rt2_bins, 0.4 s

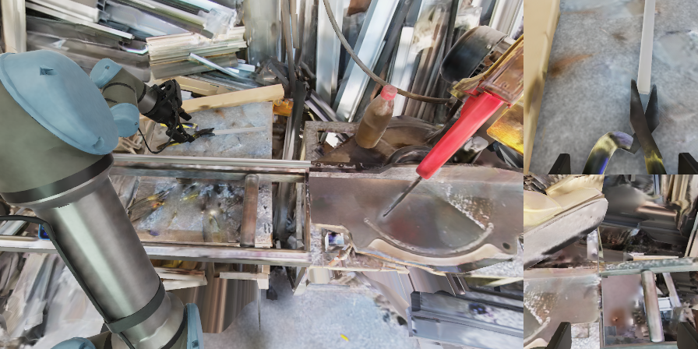R 373 -687 422, 48 1 -88, 0 -100 -1, 88. L 656 316 16, 18 -46 -87, -94 -35 0, 88. Camera 91 3 763, 49 8 -87, 11 -99 -2

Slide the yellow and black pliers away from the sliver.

0 128 128 128 128 128 128 0 128 128 152 128 127 128 0
